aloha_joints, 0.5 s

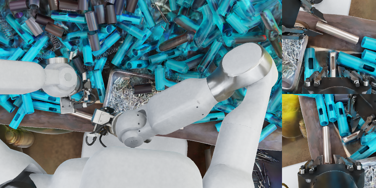R joints 18 76 -96 121 94 -24 41, 216 142 19, 13 48 -87, 98 -21 3, 29. L joints 133 43 -62 -123 22 1 40, 315 188 23, 9 -7 -99, -17 98 -9, 26. Camera 115 -30 1260, 16 1 -99, 9 -100 0
[2.316, 0.754, -1.086, -2.153, 0.382, 0.014, 0.700, 0.30, 0.318, 1.331, -1.672, 2.114, 1.647, -0.411, 0.711, 0.33]

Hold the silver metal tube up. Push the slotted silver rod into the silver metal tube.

[2.329, 0.761, -1.087, -2.142, 0.386, 0.016, 0.692, 0.00, 0.307, 1.343, -1.677, 2.102, 1.638, -0.406, 0.721, 0.00]
